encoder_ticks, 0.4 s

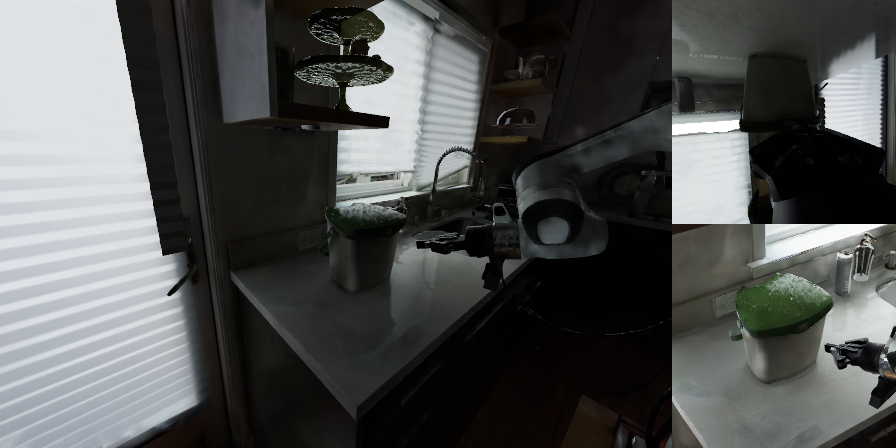R joints 9 -30 -18 -157 127 153 -144, 509 -26 186, 91 31 -29, -31 95 5, 0. Camera 137 550 434, 76 -58 -29, -60 -80 3
2149,1707,1840,264,3489,3785,407,0

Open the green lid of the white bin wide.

2135,1723,1847,255,3547,3720,323,0
